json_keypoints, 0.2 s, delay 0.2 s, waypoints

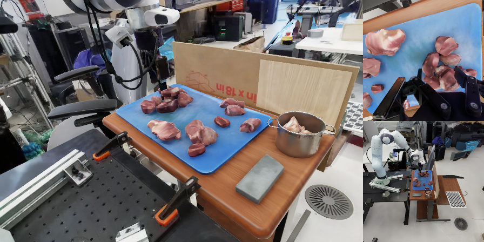R 513 175 103, 3 1 -100, 25 97 2, 68. Camera 169 -349 358, 52 66 -54, 73 -67 -11
{"arm": {"points": [509.9, 174.3, 223.4, 501.9, 132.8, 102.8, 524.0, 218.0, 104.1]}}

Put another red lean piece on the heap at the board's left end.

{"arm": {"points": [543.9, 120.1, 223.5, 543.8, 76.1, 103.4, 543.9, 164.3, 103.5]}}
